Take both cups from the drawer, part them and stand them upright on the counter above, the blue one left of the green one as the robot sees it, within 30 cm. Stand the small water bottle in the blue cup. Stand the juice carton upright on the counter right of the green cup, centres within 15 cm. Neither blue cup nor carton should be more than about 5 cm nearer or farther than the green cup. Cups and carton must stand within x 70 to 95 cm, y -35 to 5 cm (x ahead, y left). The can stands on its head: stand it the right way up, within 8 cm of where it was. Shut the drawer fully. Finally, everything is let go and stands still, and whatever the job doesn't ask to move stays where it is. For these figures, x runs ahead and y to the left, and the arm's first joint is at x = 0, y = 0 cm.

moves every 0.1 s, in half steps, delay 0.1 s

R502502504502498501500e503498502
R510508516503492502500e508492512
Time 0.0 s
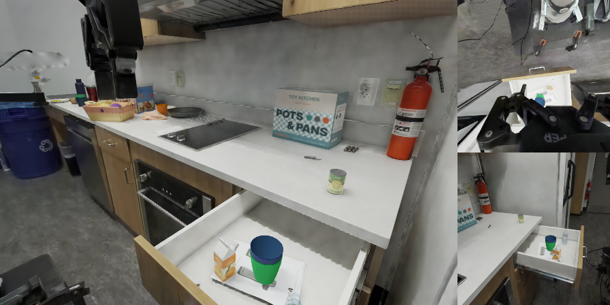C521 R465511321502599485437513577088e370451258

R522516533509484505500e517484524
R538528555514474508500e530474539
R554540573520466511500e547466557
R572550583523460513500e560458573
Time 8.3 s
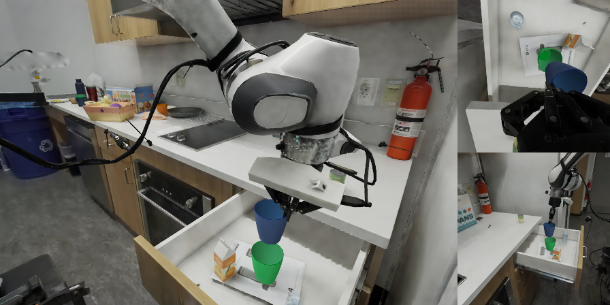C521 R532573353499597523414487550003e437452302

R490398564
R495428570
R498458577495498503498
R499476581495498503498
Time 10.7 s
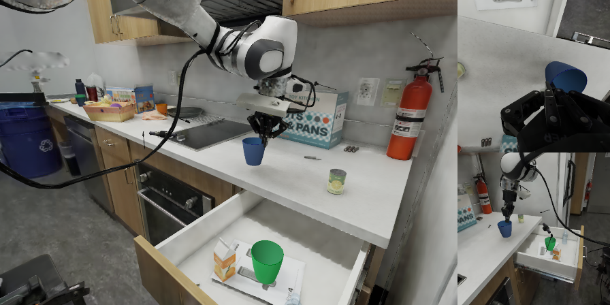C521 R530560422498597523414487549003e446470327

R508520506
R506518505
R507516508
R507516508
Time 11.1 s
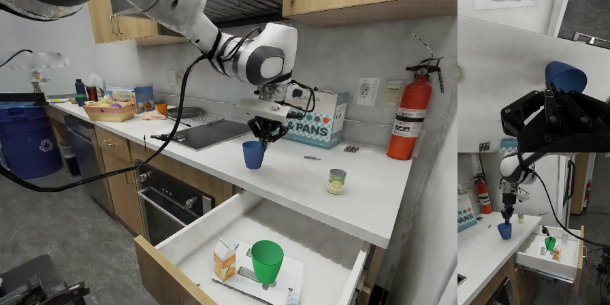C521 R530564423497598522414486549003e447472328

R508514509
R508510509
R509504507
R509500507
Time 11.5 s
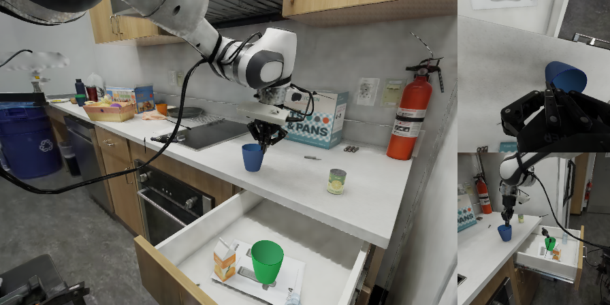C521 R530566423497598521414486549003e447473329

R511498506
R511498506
R511498506
R509500505
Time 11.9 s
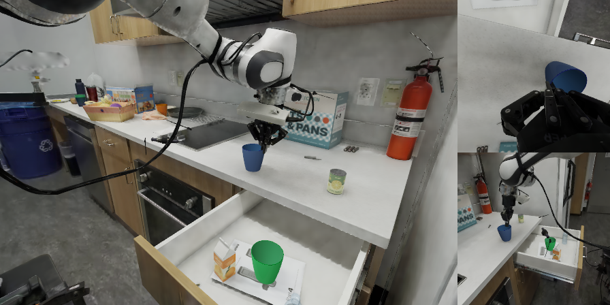C521 R530566424497598521414487549003e447473329

R506500502
R504500498
hold
hold
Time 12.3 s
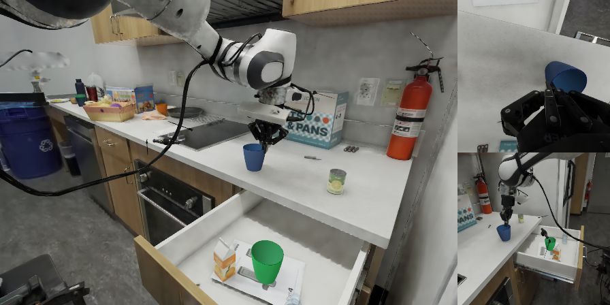C521 R531566424498598521414487549003e448474330

hold
hold
R496500499
R496500499
hold
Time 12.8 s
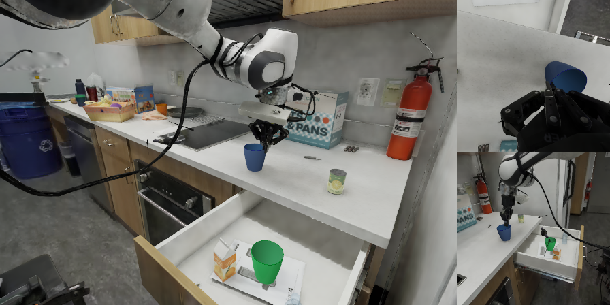C521 R531566424498598522414487550003e448474329

hold
hold
R497500498500500500526
R497498498500500500526
R497498498500500500523
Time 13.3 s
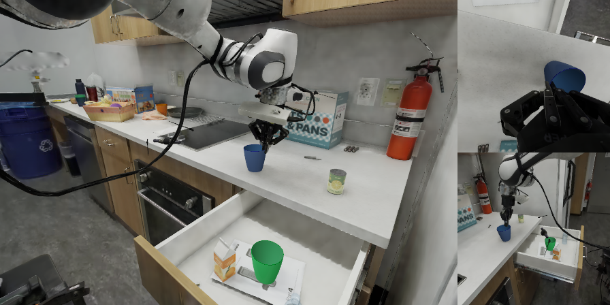C521 R531566424498598522414487549009e448474329

R497498498500500500514
R495468483500500500506
R494438469
R493450444500504500500
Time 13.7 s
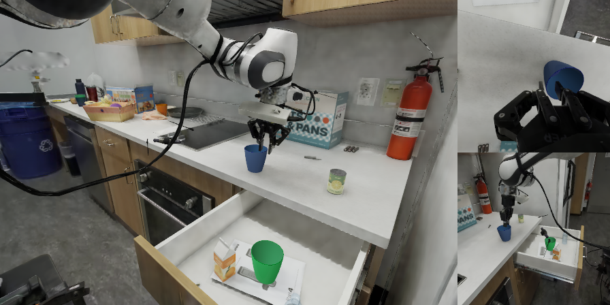C521 R531564424498598522414487549028e448473328

R492472417
R490508400499506502500
R488532396
R488544399500504500500
